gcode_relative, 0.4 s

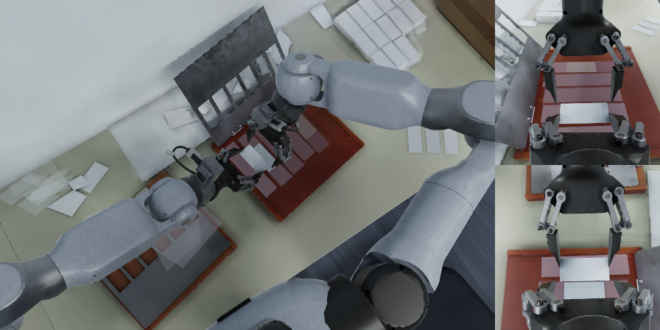R 391 -247 79, -5 34 -94, 99 14 -1, 89. L 387 -217 80, 11 -73 -67, -99 -15 0, 74. Camera 107 -22 1222, 23 -15 -96, -55 -84 0

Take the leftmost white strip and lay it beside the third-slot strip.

T1 G91 G1 X-0.6 Y8.1 Z-1.2 A0.0 B0.0 C0.0 S89.8
T2 G91 G1 X0.0 Y0.0 Z0.0 A0.0 B0.0 C0.0 S62.9
